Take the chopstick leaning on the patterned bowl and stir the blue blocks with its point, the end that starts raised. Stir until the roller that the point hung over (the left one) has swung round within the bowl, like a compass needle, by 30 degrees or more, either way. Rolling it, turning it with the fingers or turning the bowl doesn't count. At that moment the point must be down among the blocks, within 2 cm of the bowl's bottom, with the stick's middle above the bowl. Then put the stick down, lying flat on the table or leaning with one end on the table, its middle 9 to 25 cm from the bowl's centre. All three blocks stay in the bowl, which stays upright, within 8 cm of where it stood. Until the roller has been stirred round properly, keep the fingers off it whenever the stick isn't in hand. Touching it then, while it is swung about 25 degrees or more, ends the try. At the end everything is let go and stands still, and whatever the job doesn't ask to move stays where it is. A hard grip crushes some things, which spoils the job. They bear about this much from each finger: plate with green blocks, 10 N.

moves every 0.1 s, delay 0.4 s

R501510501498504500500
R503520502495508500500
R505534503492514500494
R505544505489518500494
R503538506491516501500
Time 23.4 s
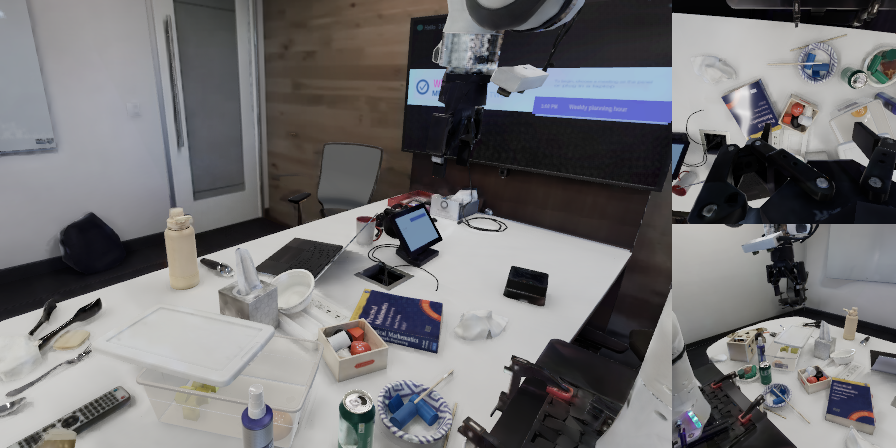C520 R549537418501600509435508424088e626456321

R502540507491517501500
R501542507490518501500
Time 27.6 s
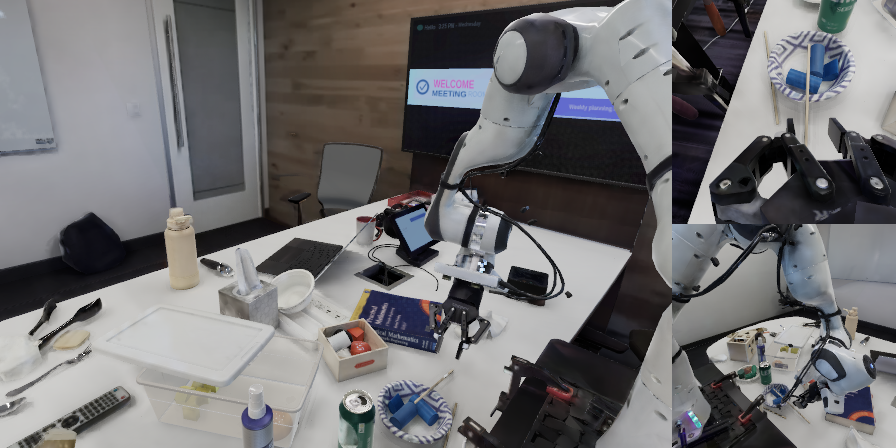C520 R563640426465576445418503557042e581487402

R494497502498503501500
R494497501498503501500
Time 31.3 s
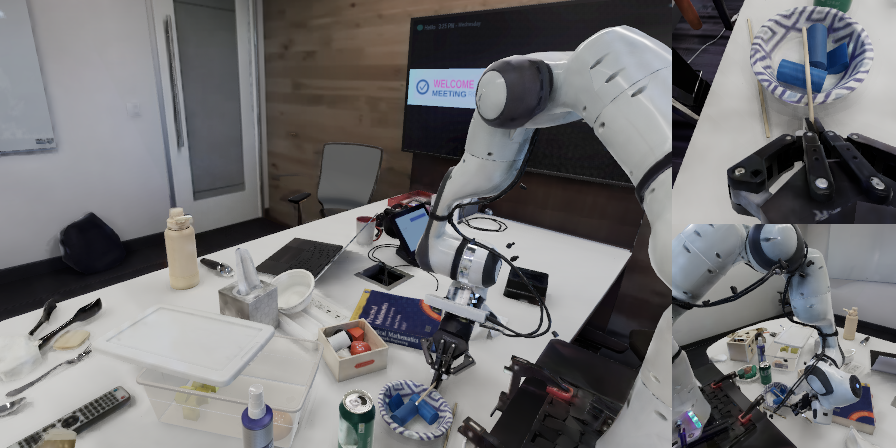C520 R557657420461573444421504561005e578500409

R500485499
R500476501503501497495
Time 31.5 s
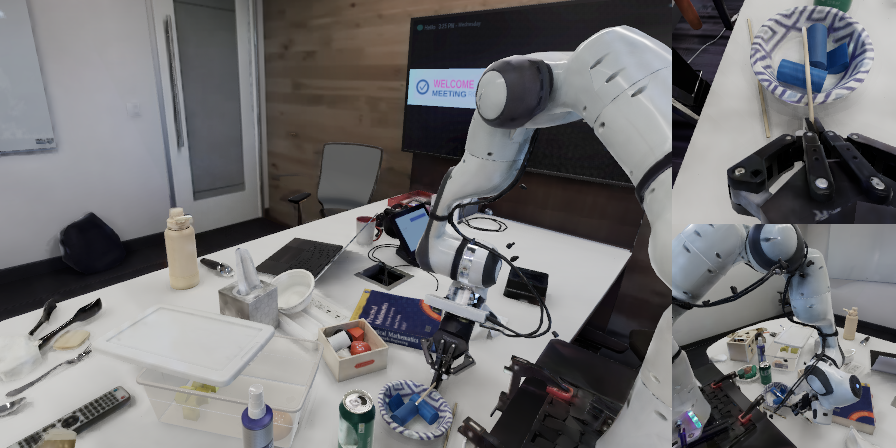C520 R557657420461573444421504561005e578500409

R501468503505501495495
R501463504509503490495
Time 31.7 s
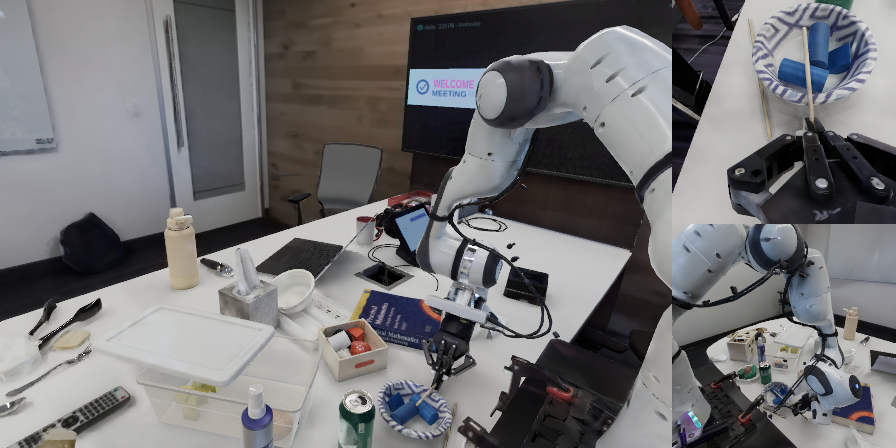C520 R557657420461573444421504561005e578500409

R501461504512505486495
R501462502514506482495
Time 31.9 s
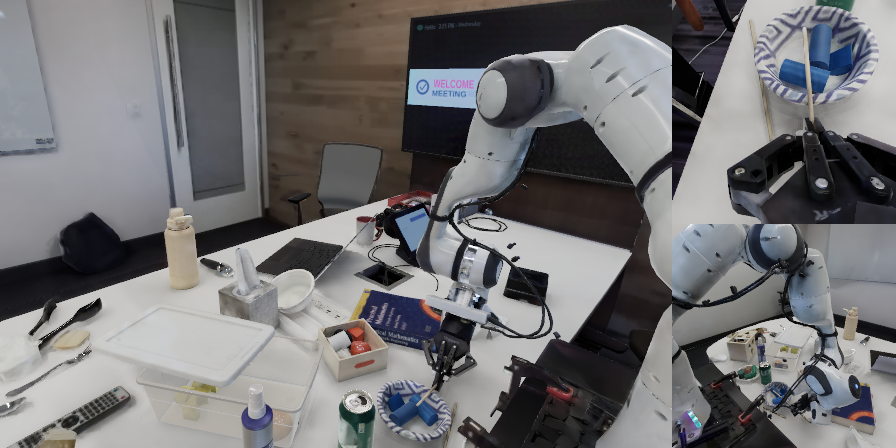C520 R557657419461573444421504561005e578499409

R501463500515507480495
R500464499516507479495
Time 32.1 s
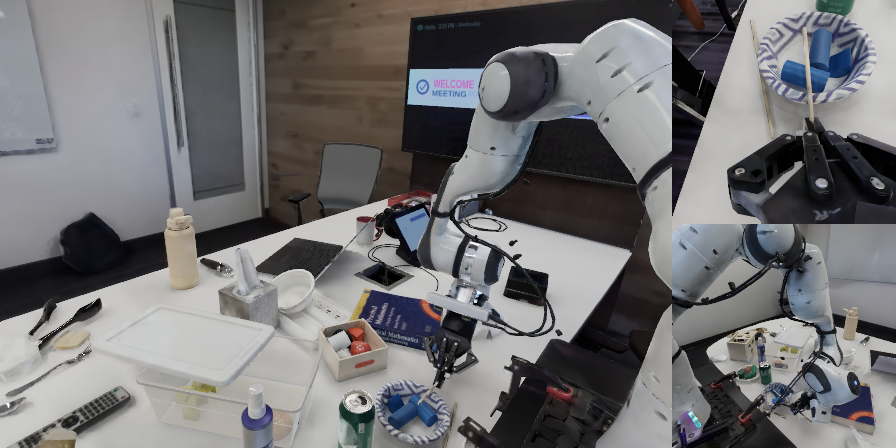C520 R558654420462575446421504561005e578496407

R499464498517508480495
R498465497517508480495
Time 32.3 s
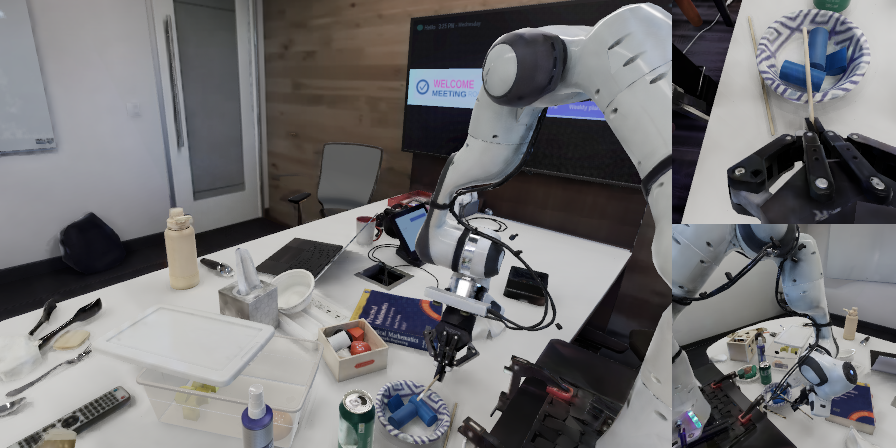C520 R558651421466581452423505563005e577490403

R497465496517508480495
R495466495517508480495
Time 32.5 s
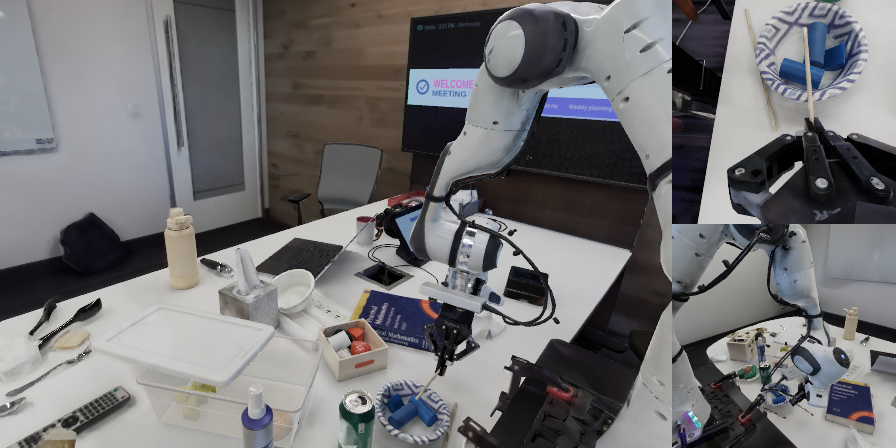C520 R559647421474588460425508565005e574484397

R493467495517507481495
R491469494517507481495
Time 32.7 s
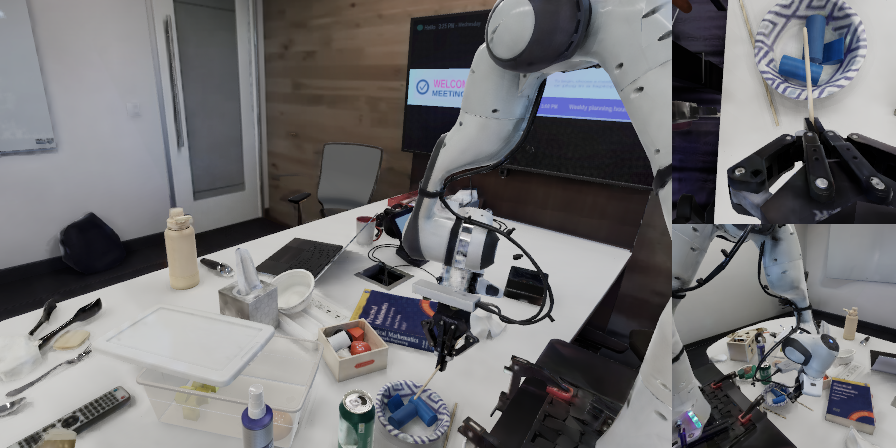C520 R559644421483594469428509568005e571479390

R489471493517507481495
R488472492517507481495
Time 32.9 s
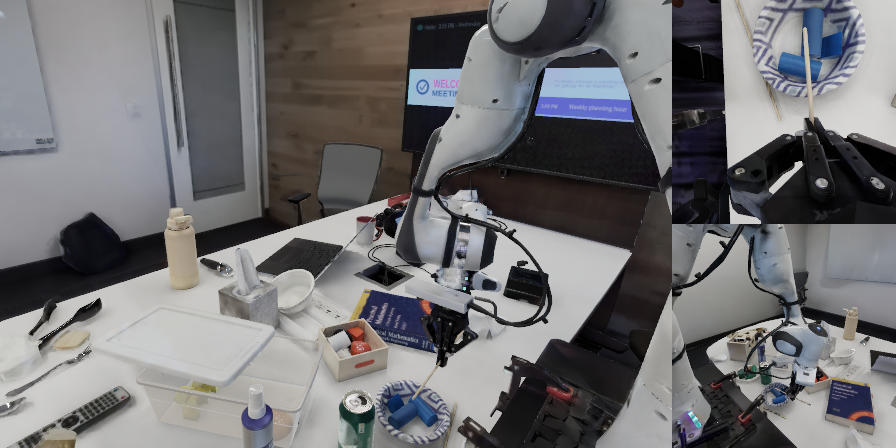C520 R559641421492597478431511572005e567475383

R486474492518507481495
R484476493518507481495
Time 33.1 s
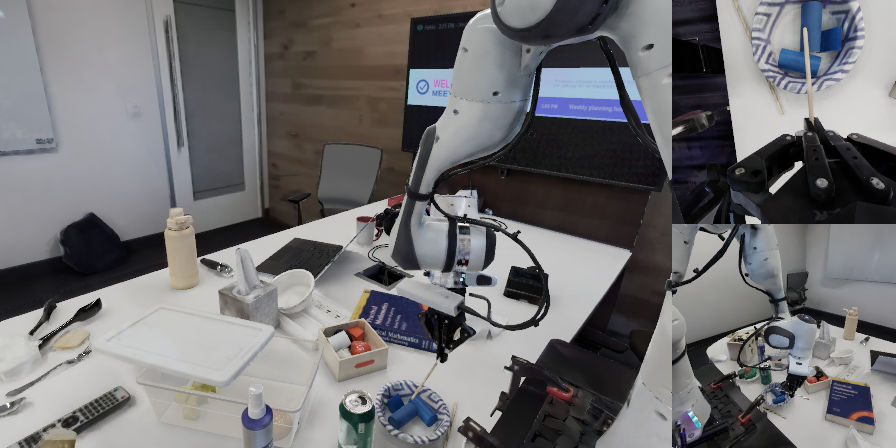C520 R558637420502599487435511575005e563473375

R485480494518507480495
R485482496518507478495
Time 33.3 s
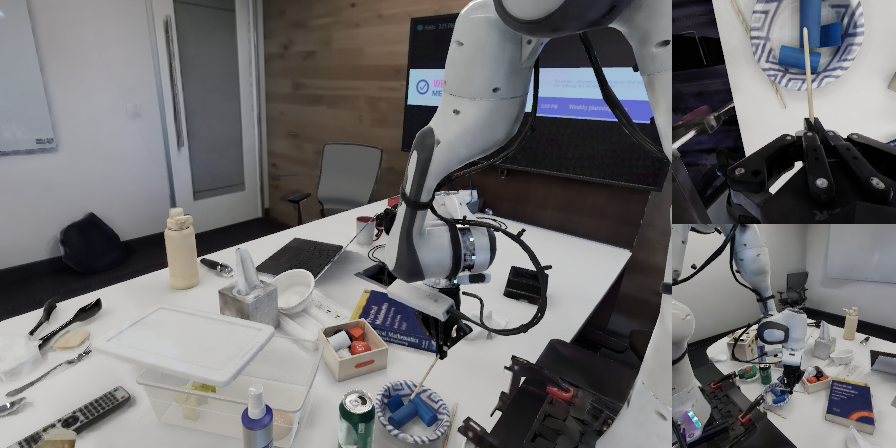C520 R557634418512599495438511578005e558471366

R486484499519507478495
R488486505516505483495
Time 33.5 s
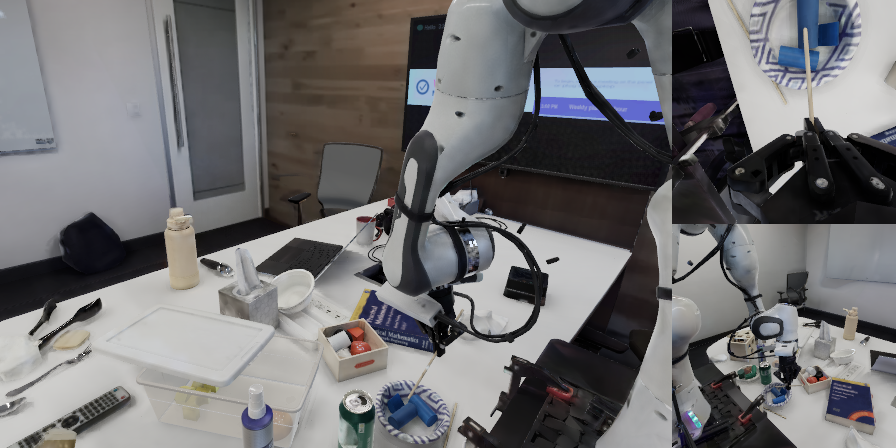C520 R555630416520598503441510580005e554471355

R487487509514504484495
R488487510512505486495
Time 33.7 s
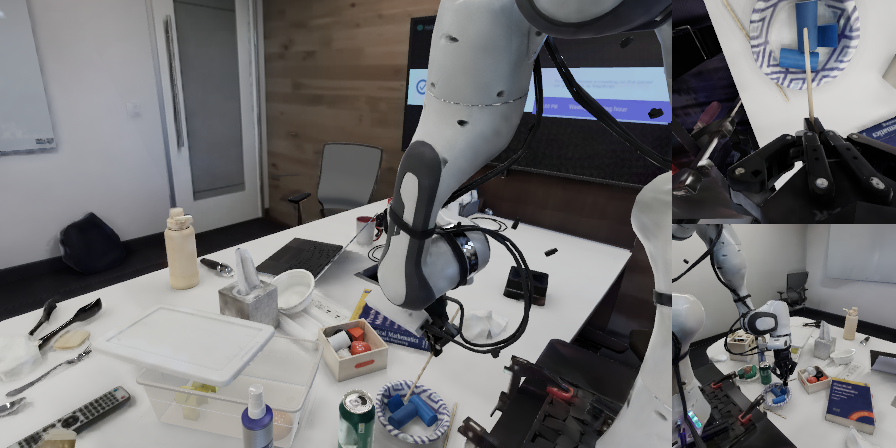C520 R553628413529595510445508583005e550472343

R486486509511505487495
R484486507510504489495
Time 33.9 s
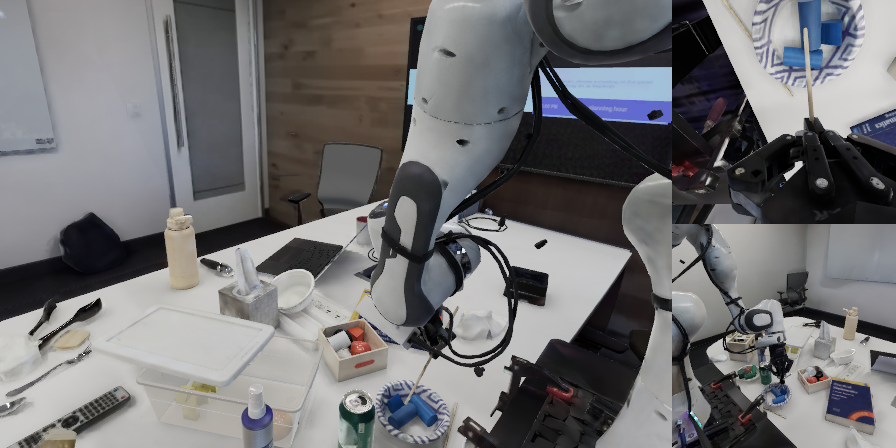C520 R551627410538591516448507585005e546476332

R486487507508503491495
R486487505508503492495
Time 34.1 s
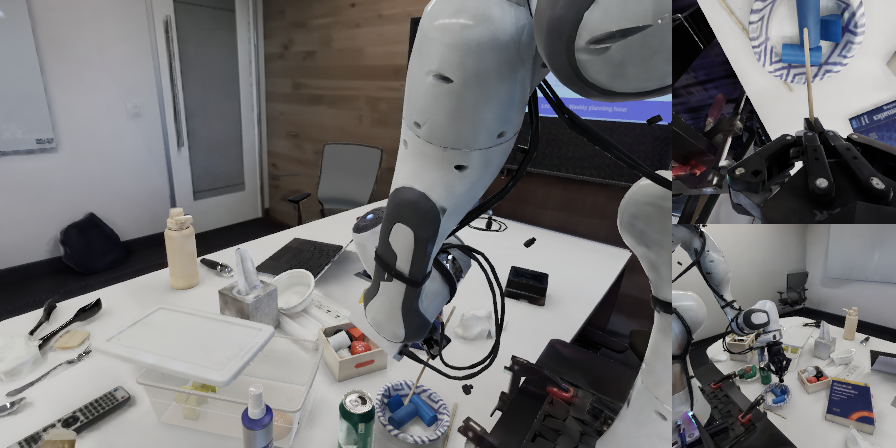C520 R550626410544587521449505586005e543481325

R487487504508503491495
R485486503508503491495
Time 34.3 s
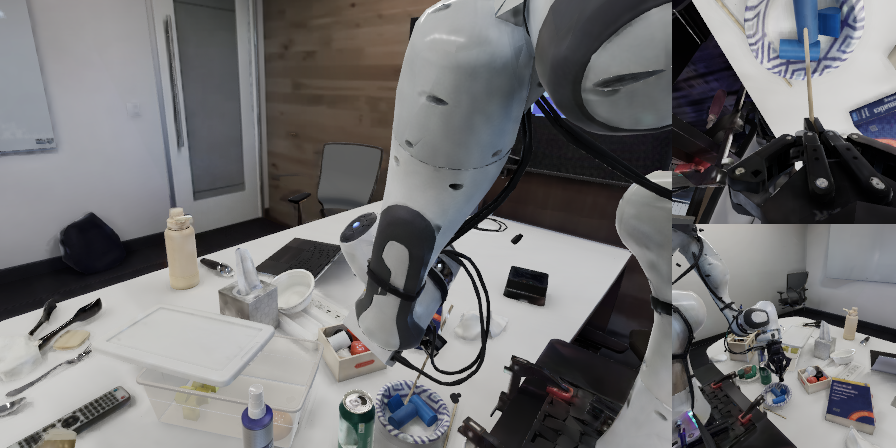C520 R550626410548585523451504587005e542483321

R485486503507502492495
R487487504506502494495
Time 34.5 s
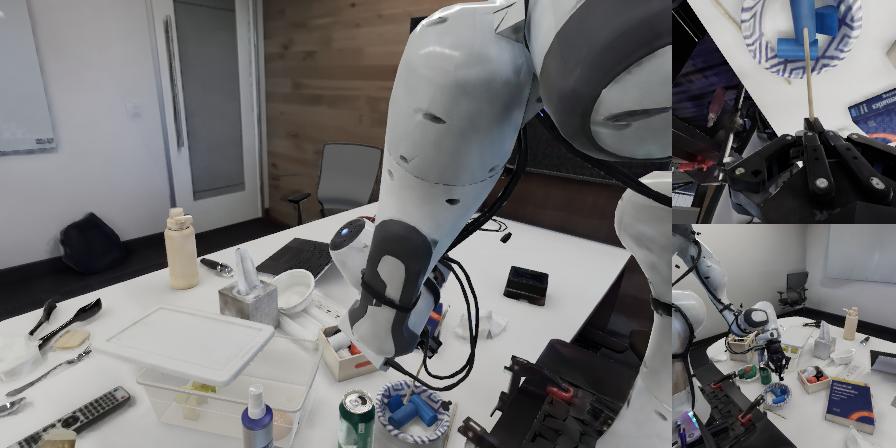C520 R549626410552582525452503588005e541487317

R489487505505501495495
R491487506504501497495
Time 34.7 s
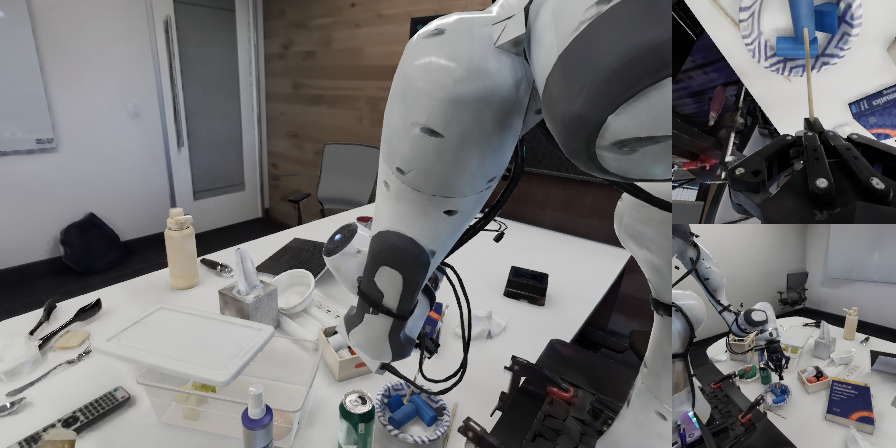C520 R548625409555579527453502588005e540489315

R491487505503501497495
R490487505502501498495
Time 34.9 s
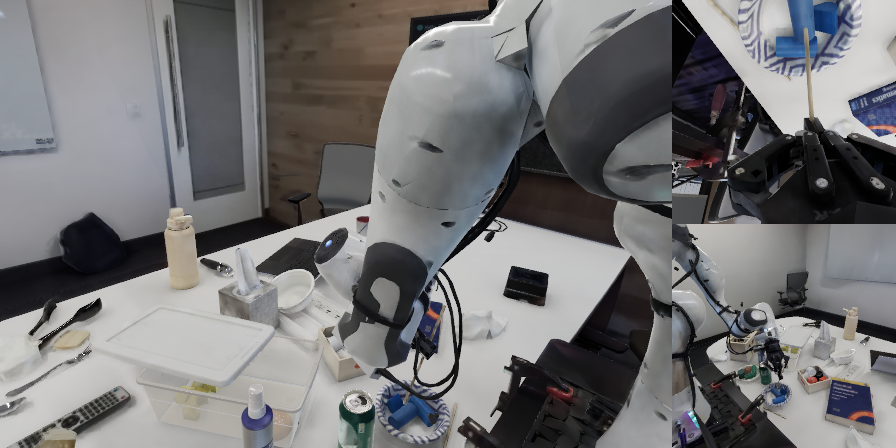C520 R547625409557577528454502589005e540491313

R491490502
R494494500
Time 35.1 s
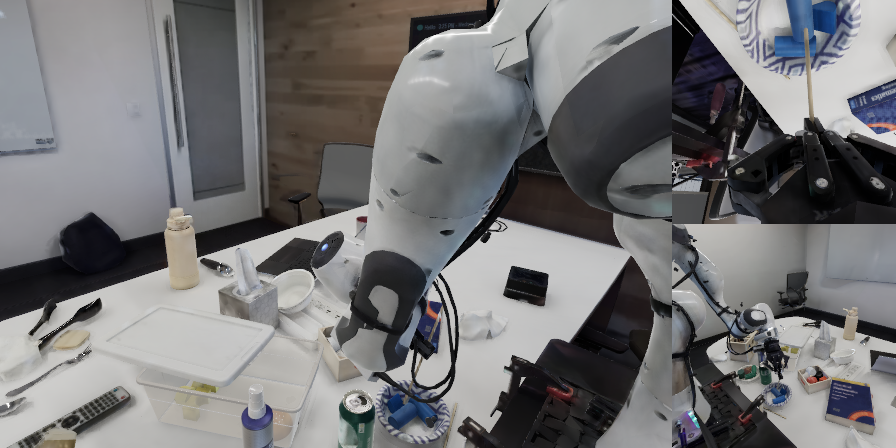C520 R547625409558576529454501589005e539492312

R498497499
R501499498
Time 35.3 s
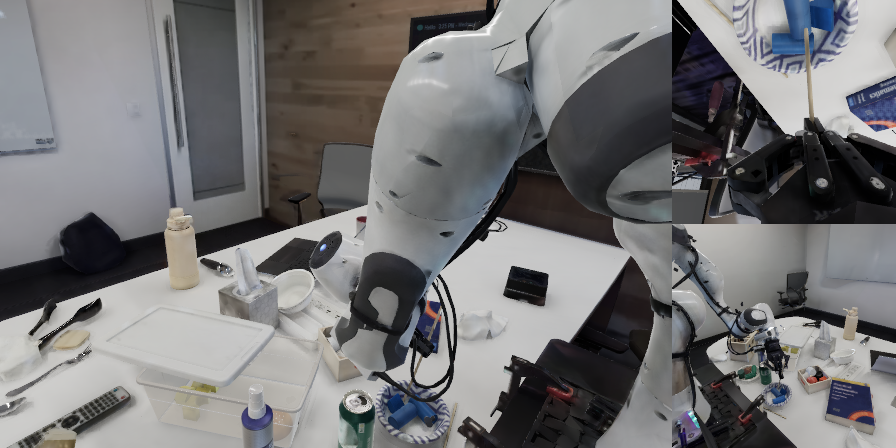C520 R547624410558575530454500589005e539492312

R501500498
hold
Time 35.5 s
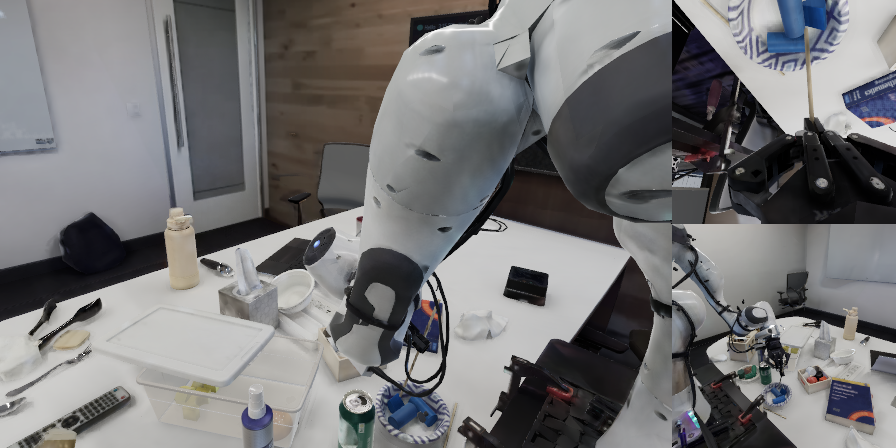C520 R545623411559575531454500589005e539492311

hold
hold
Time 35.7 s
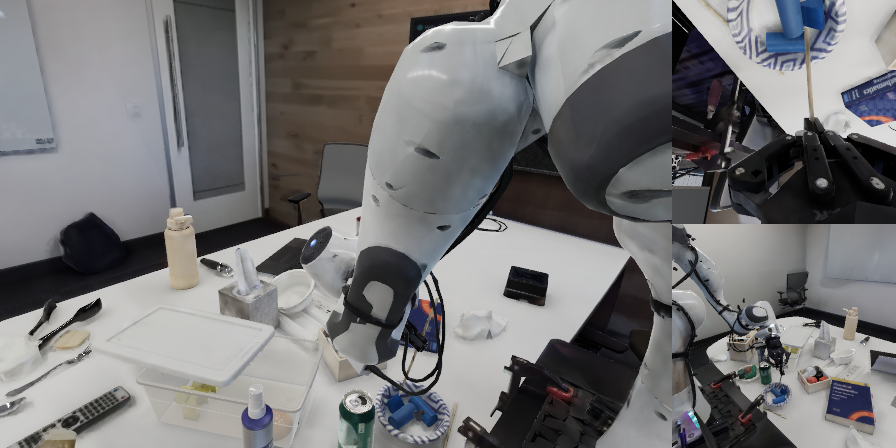C520 R544622411559574531455500589005e539492311

R502505501
R503510503
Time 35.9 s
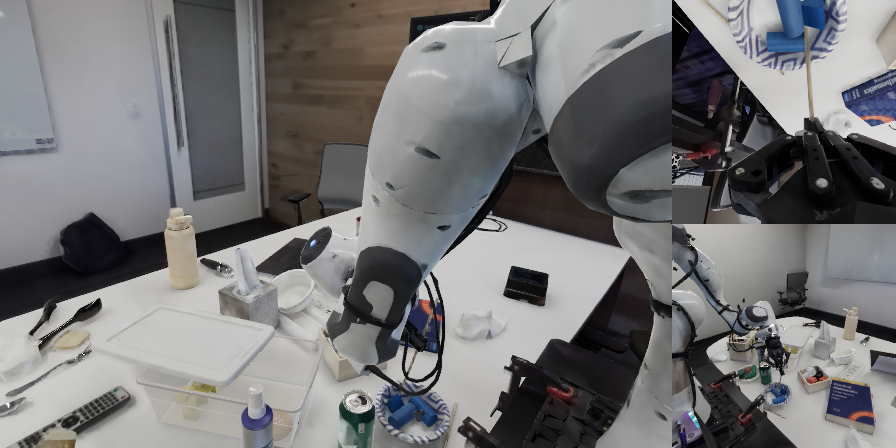C520 R544622410560574531455500589005e539492311

R505516506
R506523510
R505526512
R503527513
R501526511
R500525508
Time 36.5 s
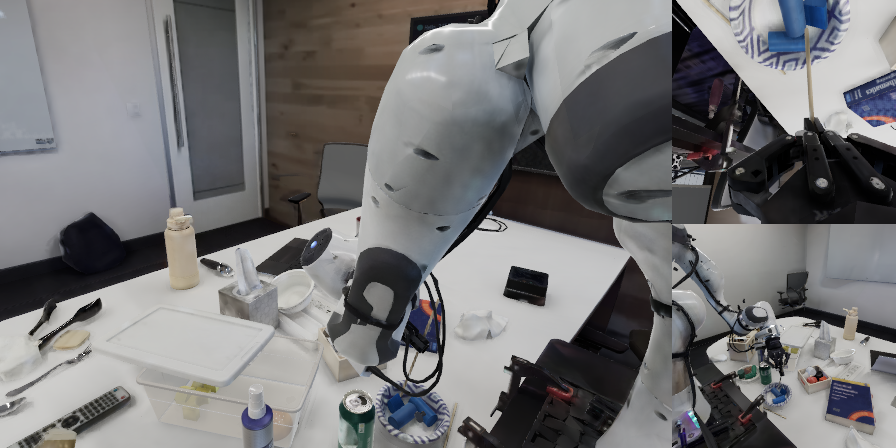C520 R545623410560574530455501589005e539492312

R499522505
R499519503
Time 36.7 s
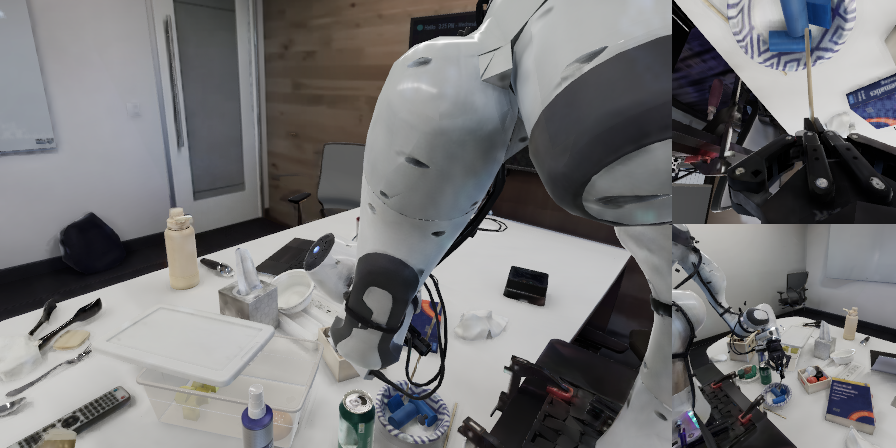C520 R547625411561574529455501589005e537494314

R500516501
R502515498
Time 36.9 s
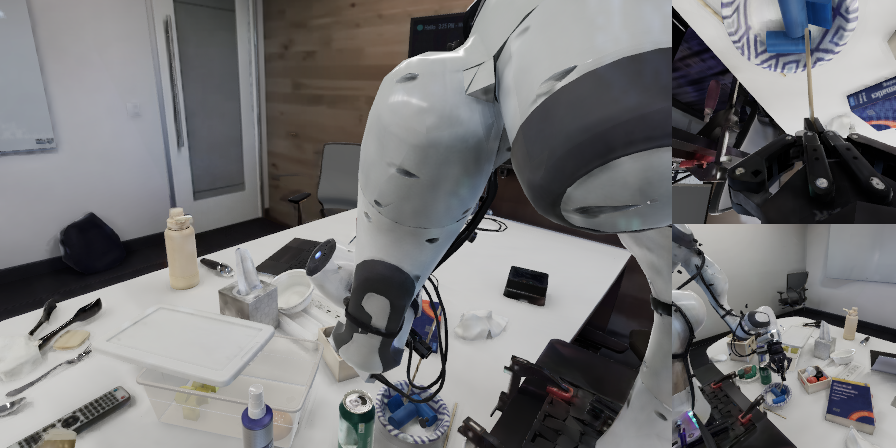C520 R548628412561573530455502589005e536495315

R504514495501501503495
R507513493501501503495
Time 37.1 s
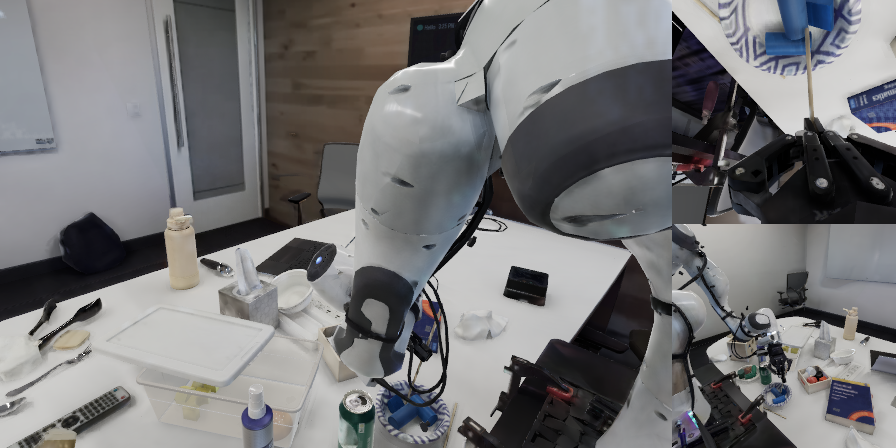C520 R548629413561573530455502589005e535497316

R510512490501501503495
R511510488501500503496
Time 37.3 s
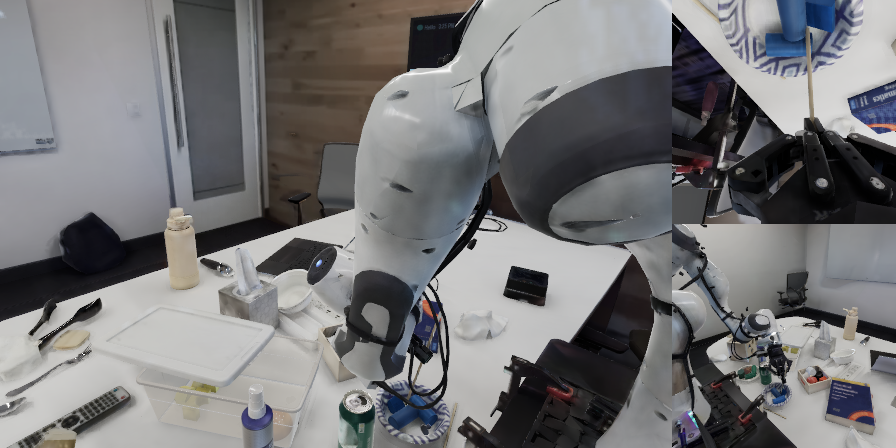C520 R548630412562573530454502589005e535497316

R509509490501500503495
R507508489500500504495
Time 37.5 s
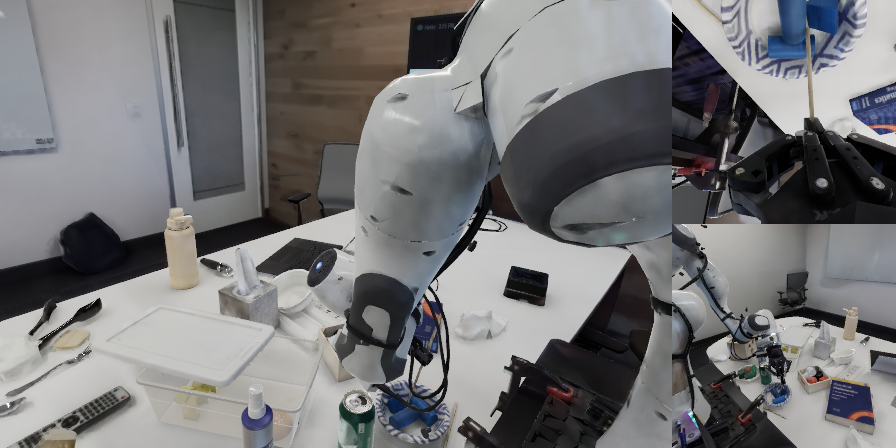C520 R549631411562573530455502589005e535497315

R506507489500500504496
R505507489500500504496
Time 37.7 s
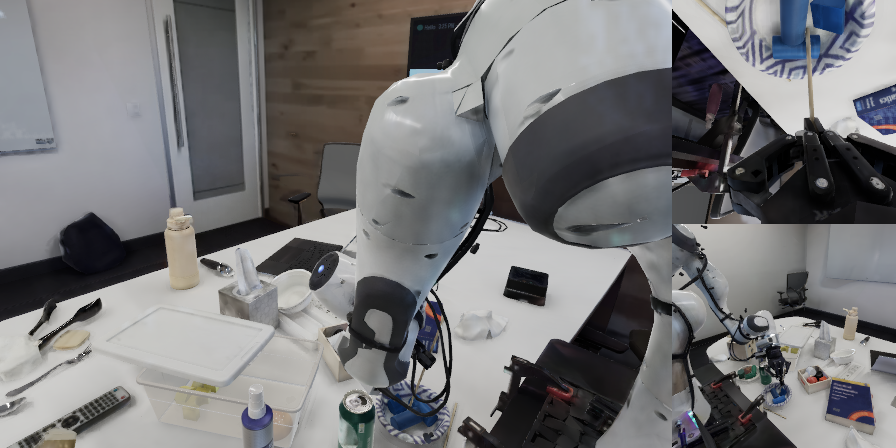C520 R550631411562573530455502589005e535497315

R504507489500500504496
R503507488500500504495
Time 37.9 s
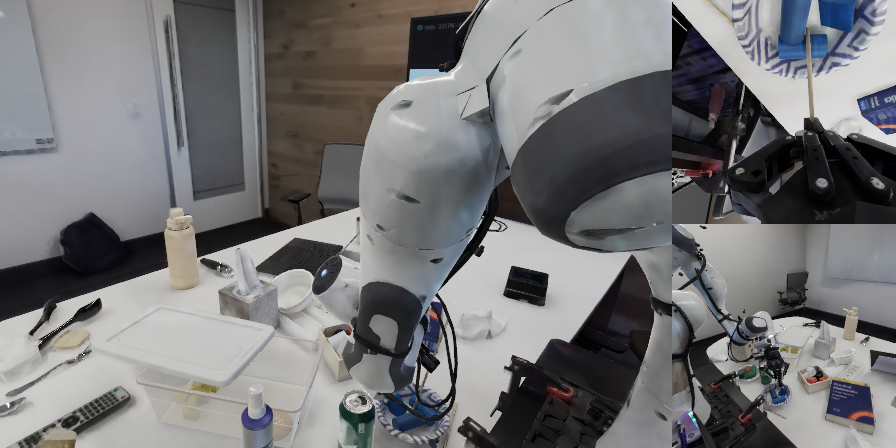C520 R552632409562572530455501589005e535498314

R502506487499500505496
R502506487499501505496
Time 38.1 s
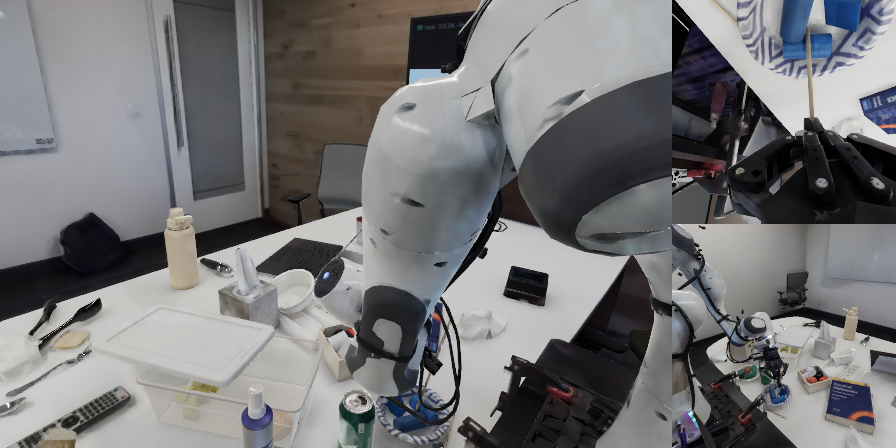C520 R552632408562572530455501589005e536498313

R501506489499501505496
R500506492499501505496
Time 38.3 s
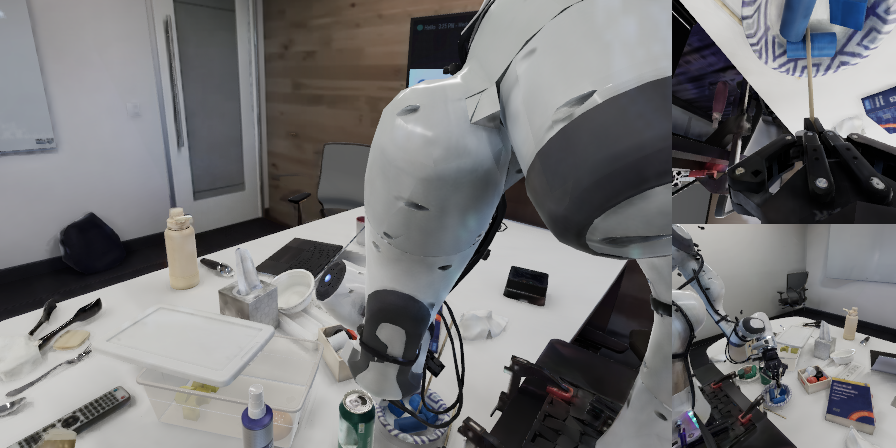C520 R553632407563571531455501589005e536498312

R500506494499501505496
R499506495499501505496
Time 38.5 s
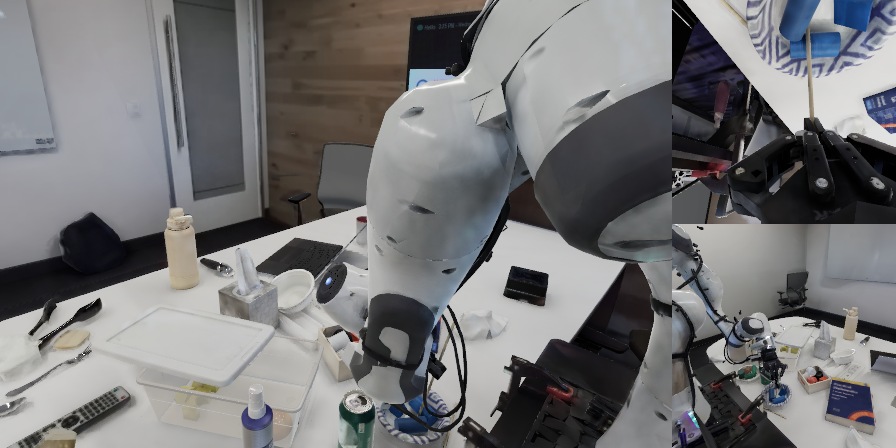C520 R554632406563571531454501589005e537498311

R499506495499501505496
R500505496499500504496
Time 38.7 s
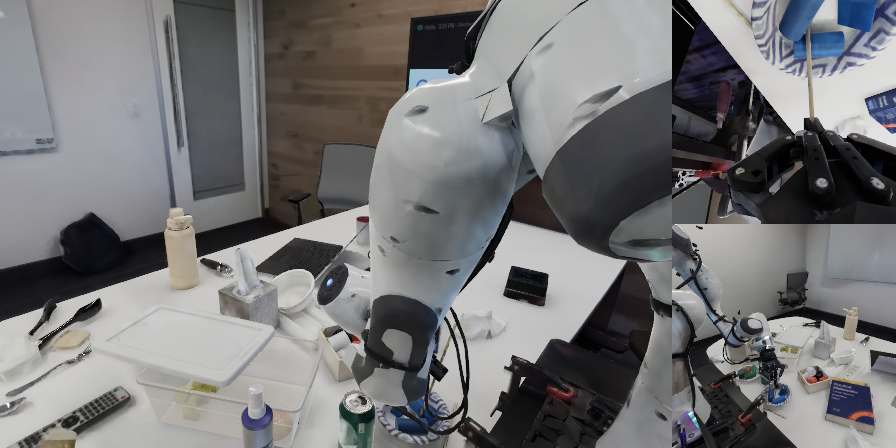C520 R554632405563571531454501589005e537497310

R500503497
R500502498
